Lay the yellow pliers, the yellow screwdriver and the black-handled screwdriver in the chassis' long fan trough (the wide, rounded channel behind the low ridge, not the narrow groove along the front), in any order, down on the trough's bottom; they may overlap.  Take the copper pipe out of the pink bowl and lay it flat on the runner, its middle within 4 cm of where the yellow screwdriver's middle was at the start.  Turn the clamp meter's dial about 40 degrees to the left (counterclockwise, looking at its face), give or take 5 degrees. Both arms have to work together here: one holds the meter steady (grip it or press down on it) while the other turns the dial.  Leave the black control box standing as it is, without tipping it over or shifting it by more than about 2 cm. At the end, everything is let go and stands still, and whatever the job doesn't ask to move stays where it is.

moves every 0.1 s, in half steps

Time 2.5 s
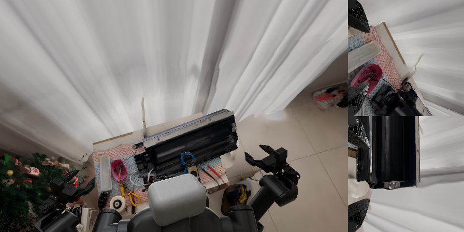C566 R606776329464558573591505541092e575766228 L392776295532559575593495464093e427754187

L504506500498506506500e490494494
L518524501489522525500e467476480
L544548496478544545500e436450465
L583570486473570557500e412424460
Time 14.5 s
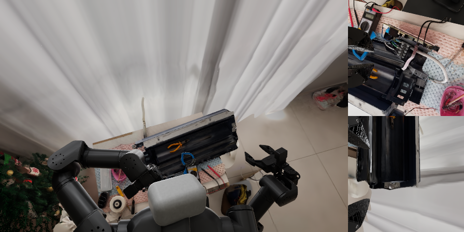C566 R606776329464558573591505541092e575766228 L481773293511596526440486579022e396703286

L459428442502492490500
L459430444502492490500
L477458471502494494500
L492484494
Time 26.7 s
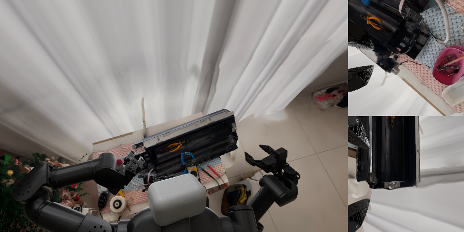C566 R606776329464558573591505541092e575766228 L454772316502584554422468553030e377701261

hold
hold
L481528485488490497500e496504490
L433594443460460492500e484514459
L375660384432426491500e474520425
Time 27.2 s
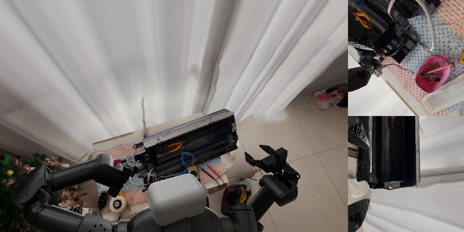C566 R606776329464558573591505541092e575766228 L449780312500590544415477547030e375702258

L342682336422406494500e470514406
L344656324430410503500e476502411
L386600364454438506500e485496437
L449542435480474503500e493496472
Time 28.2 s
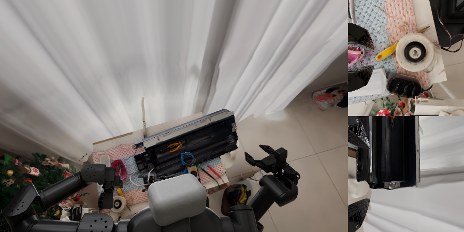C566 R606776329464558573591505541092e575766228 L420811280489599494401488495030e370703241

L504512502510486504500
L504514492510482504500
L502514490510482506500
L500518490514478509500
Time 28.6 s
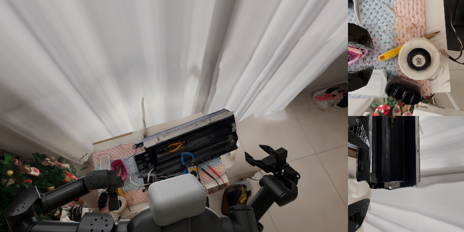C566 R606776329464558573591505541092e575766228 L420813281484599502403485480030e370704240

L504524490517472511500
L505528484517470511500
L511530481516472509500
L507530480514476507500
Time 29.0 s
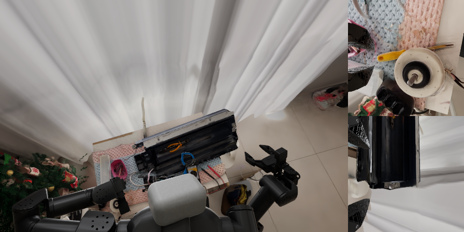C566 R606776329464558573591505541092e575766228 L419817281475596511411482459030e371708240

L507532482512482507500
L503532484510482506500
L505524486504488504500
L501522488502494502500
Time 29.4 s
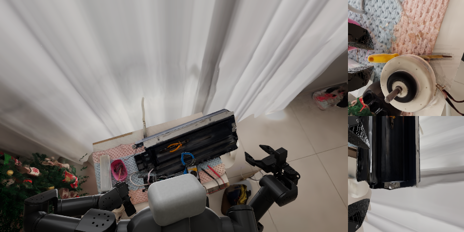C566 R606776329464558573591505541092e575766228 L420823279470594515417482447030e373715243

L498522496504496502500
L498520492
L500514494
L500506496500500500470
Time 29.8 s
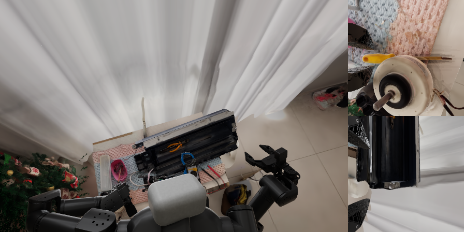C566 R606776329464558573591505541092e575766228 L419826279468594516418482445030e374718244

L500502498500500500470
L502502498500500500479
L502502498500500500480
L500502498500502500480
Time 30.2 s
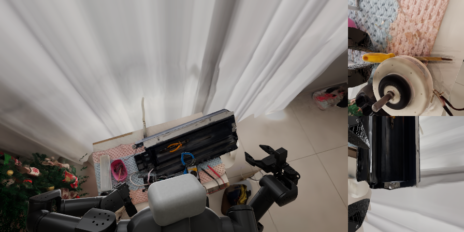C566 R606776329464558573591505541092e575766228 L419826279468593516419482445020e374718244

L500500498498500500480
L512498501502496496490
L522496503504490492490
L532484504505492488490
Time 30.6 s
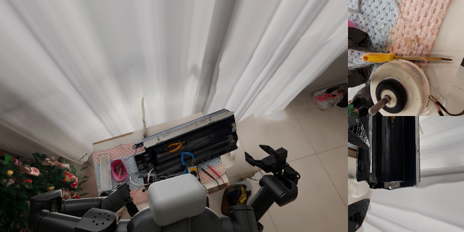C566 R606776329464558573591505541092e575766228 L421826279470594516420484442020e375719244

L532470506505494486490
L531430512503498482490
L533398518503502480490
L532382538507504484490
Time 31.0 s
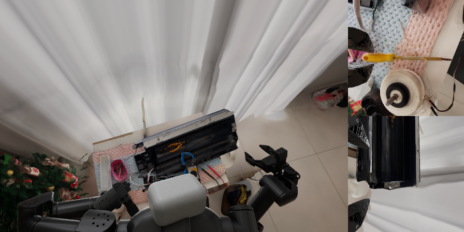C566 R606776329464558573591505541092e575766228 L428815279482597516420494441020e372711240

L530384543506508490490
L531388554510508496490
L533390560512508499490
L537402558510506500490
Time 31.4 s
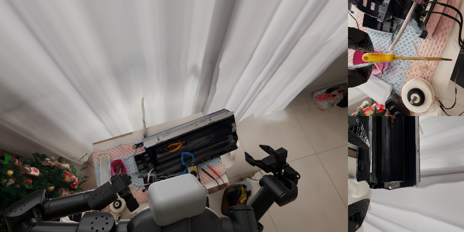C566 R606776329464558573591505541092e575766228 L435791288486597520416499445020e370704240

L535412560512506503490
L541418562512506505490
L541416564514504507490
L532448546510504502490
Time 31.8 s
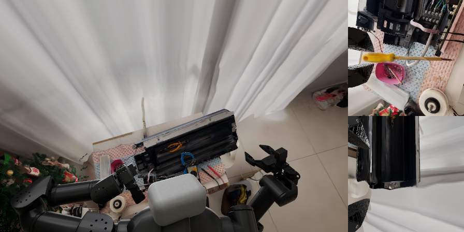C566 R606776329464558573591505541092e575766228 L441777298482595526415499447020e373706250

L513482521
L500496504
L500496502
L500496502
L500496502
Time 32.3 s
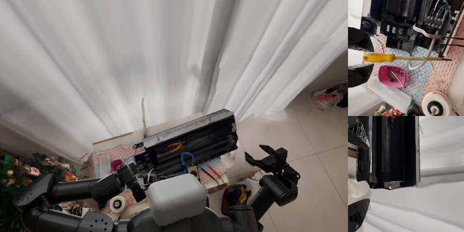C566 R606776329464558573591505541092e575766228 L443774300483595528415500448020e374707253

hold
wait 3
L506500508504502500490e502502502
L520500533510510498490e505506512
L545502564518522495490e513514527
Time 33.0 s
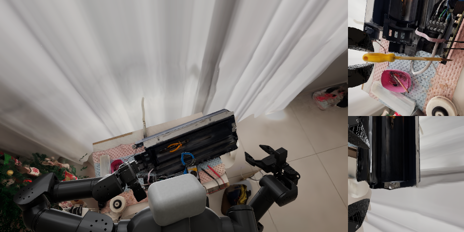C566 R606776329464558573591505541092e575766228 L445774303484594531413502451020e374707254

L570500593528532493490e520520539
L593498609536540494490e529526553
L619496614540550496490e539532564
L639496609540558498490e549534568
